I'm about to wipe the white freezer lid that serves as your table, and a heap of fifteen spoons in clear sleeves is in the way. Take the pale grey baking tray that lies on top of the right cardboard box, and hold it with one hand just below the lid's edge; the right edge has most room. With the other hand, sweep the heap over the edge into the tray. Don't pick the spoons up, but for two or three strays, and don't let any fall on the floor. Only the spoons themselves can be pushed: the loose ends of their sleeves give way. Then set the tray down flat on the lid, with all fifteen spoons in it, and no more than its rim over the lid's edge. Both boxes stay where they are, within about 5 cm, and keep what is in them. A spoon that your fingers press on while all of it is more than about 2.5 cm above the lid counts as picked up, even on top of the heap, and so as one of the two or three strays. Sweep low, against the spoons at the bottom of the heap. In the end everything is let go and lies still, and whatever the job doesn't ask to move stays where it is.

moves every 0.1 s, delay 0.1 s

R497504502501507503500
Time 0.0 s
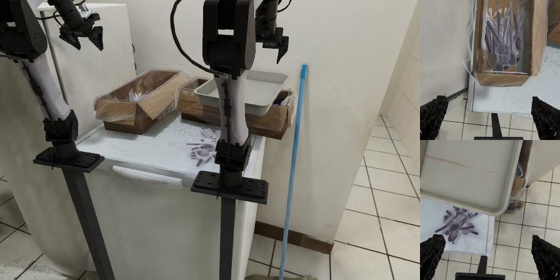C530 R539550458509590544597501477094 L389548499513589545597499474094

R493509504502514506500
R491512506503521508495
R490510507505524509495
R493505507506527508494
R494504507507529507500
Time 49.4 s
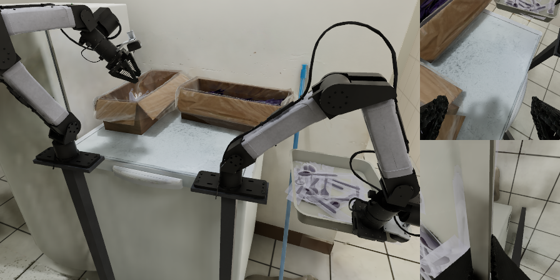C530 R605654380505593536476536410009 L435566470567574508514498401093

R537445483502510496492 L446470506497492514500
R530438486502510496492 L459481503496495512500
R527430487501510494492 L477496495495499510500
R529423486500509491492 L490508490494502508500
R533434486499509489492 L494507494495502506500
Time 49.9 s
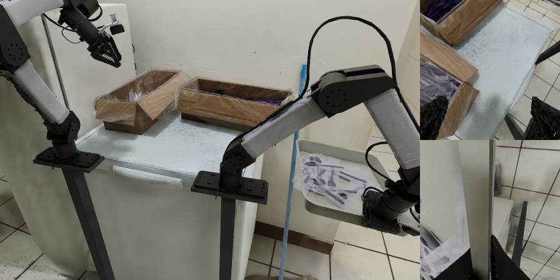C530 R607643378499593538473536411009 L421555474559579515524500403093

R534446485499509489492 L496505498497501505500
R531446486499510490492 L497504500498501505500
R529438486500510490492 L498502501499500504500
R530426485499510489492
R532433485499510487492
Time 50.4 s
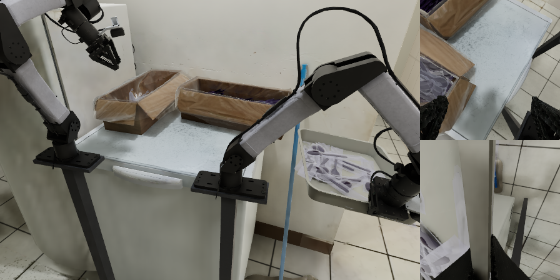C530 R607631378498592538473536411009 L420557473556582511522498403093

R531442486499510487492
R527443488499509489492
R526436488500509490492
R528425488499509489492
R528433488499509488492
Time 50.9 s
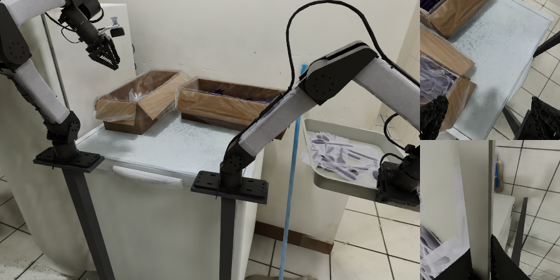C530 R609619377499593538473536411009 L420557473555583512522499403093

R524443489499510489492
R519442491500509490492
R518434493500508490492
R519426493499508489492
R515425501499504488492
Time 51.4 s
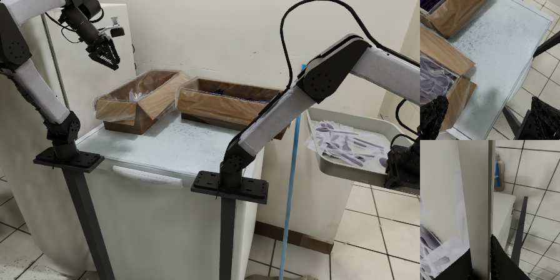C530 R610607377499592538474536411009 L420557473555583512522499403093

R507426510500501489492
R504437511500501490492
R500445520500497490492
R497451528500494490492
R498456528500494490492
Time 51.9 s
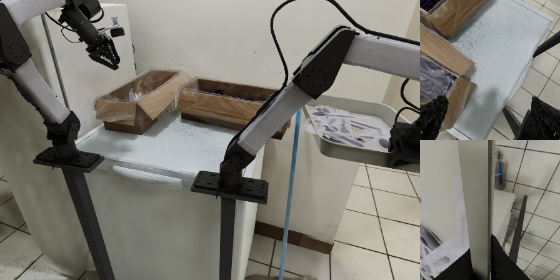C530 R608594381497592538481537409009 L420557473555583512522499403093

R493462532500493490492
R488469534501492492492
R487473535501491493492
R489473537501490492492
R489474537501490492492
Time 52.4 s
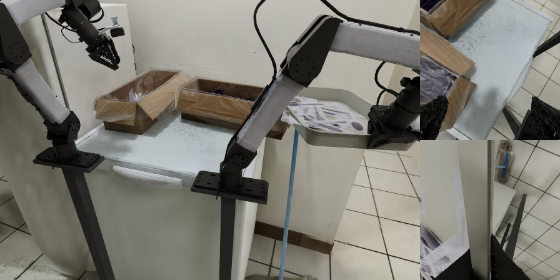C530 R601589395490592538501538408009 L420557473555583512522499403093

R488475535501491492492
R487475535501490492492
R486476535501490492492
R486477534501491492492
R484478533502491493492
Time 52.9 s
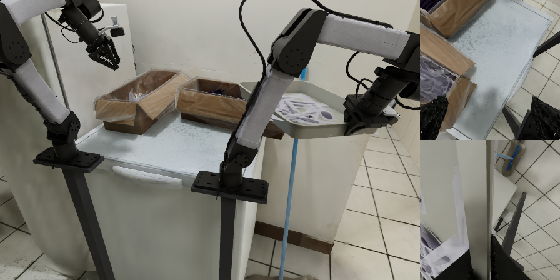C530 R591588410482592536524539411009 L420557473555583512522499403093

R484479533502491493492
R485480531502491493492
R482481532502491493492
R480482532502491493492
R481482530502492493492
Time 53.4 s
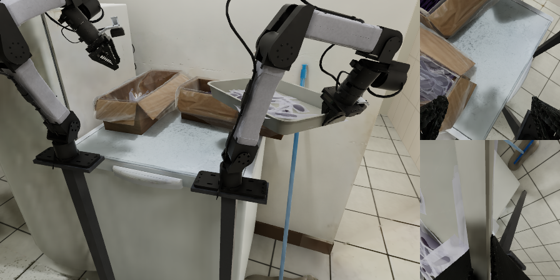C530 R580587423474591531545540420009 L420557473555583512522499403093

R481482530503491493492
R481484530503491493492
R481485529503492494492
R479485529503492494492
R478485529503492493492
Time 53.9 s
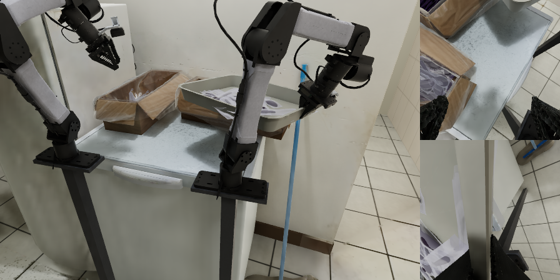C530 R566587433467591524563541434009 L420557473555583512522499403093

R478486529504492493492
R477486530504492493492
R478487531505492494492
R479488531505492494492
R479490532505493494492
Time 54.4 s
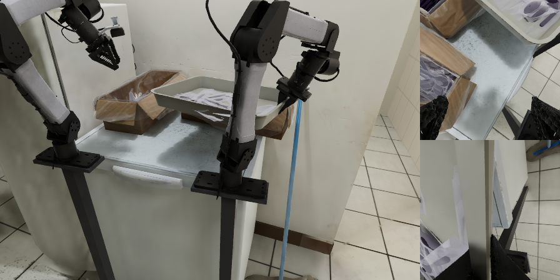C530 R551587442461591515577541451009 L420557473555583512522499403093

R478491533506493494492
R481491532506495494492
R483500530506497494492
R486509529506499495492
R495506525506503495492
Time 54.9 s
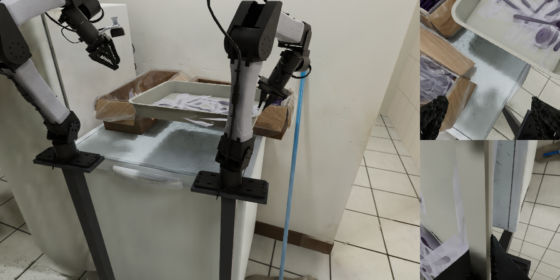C530 R538590450459591505586541470009 L420557473555583512522499403093

R504513523507507495492
R510520522508510494492
R510524520507510495492
R512526522508510495492
R513528524508510495492
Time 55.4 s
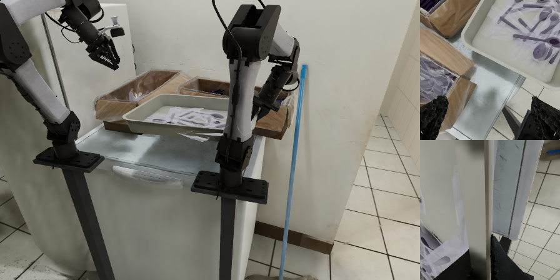C530 R533601449459591502588540474009 L420557473555583512522499403093

R513529524507510495492
R513533524507510496492
R513534525507510496492
R513533525507510496492
R514521527507510496492
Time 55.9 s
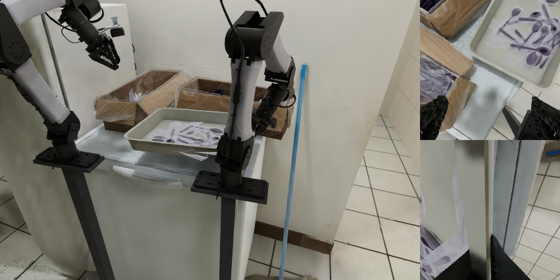C530 R532616448460591503588540475009 L420557473555583512522499403093

R515515528507510496492
R515513528507510496492
R513514525506510497492
R511513523505510498492
R512509523505510498492
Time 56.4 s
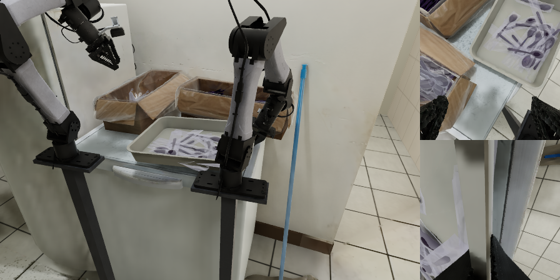C530 R533625449461592505589539476009 L420557473555583512522499403093

R512507524505511497492
R512506524505511498492
R511506523504510498492
R511506522504510498492
R511504522504510498492
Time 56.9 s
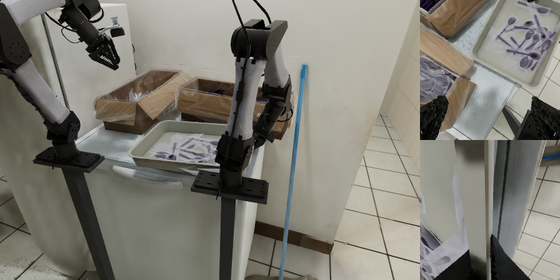C530 R533629449462592505589538476009 L420557473555583512522499403093

R511501521504510498492
R511499522504511498492
R511498522504511498492
R511498521504511499492
R511497521504510499492
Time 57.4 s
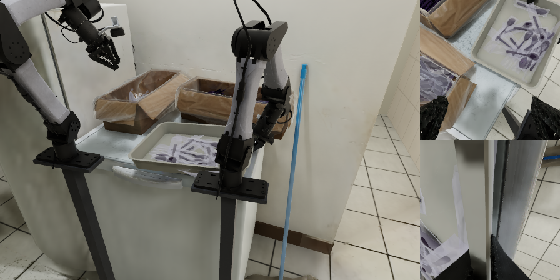C530 R533630449462592506589538476009 L420557473555583512522499403093

R511497520504510499492
R509495518504508499492
R508495516503507500492
R504496511502505501492
R500497505501503501492
